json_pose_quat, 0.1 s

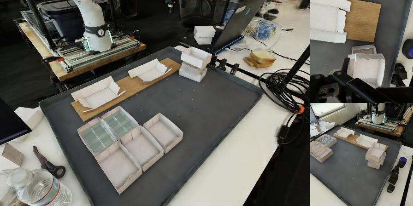R 422 217 277, -2 7 -100, -15 99 7, 88. Camera 919 -362 469, -52 47 -72, 66 75 1
{"arm": {"position": [0.422, 0.217, 0.277], "rotation": [0.007, 0.074, -0.997, -0.036], "gripper": 0.088}}

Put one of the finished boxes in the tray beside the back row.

{"arm": {"position": [0.433, 0.223, 0.268], "rotation": [0.008, 0.070, -0.997, -0.032], "gripper": 0.087}}
